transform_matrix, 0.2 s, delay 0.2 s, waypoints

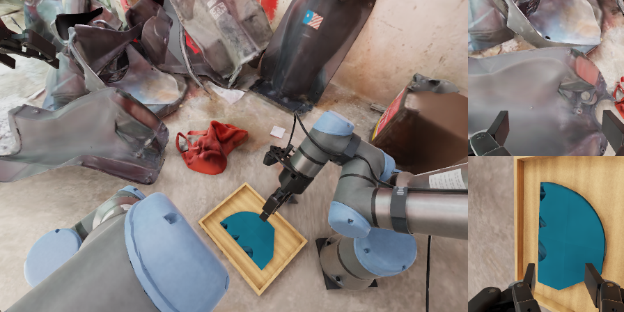R 120 -123 111, -36 43 -83, 57 -60 -56, 50. L 366 405 425, 46 0 -89, -2 -100 0, 87. Camera -109 0 755, 55 -5 -83, -5 -100 2
right matrix: 0.740 0.567 -0.362 0.120 0.672 -0.601 0.433 -0.123 0.028 -0.563 -0.826 0.111; gripper: 0.050
left matrix: 0.890 -0.015 0.456 0.366 -0.015 -1.000 -0.004 0.405 0.456 -0.003 -0.890 0.425; gripper: 0.087

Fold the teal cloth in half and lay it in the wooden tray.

right matrix: 0.739 0.607 -0.292 0.121 0.674 -0.650 0.351 -0.122 0.024 -0.456 -0.890 0.150
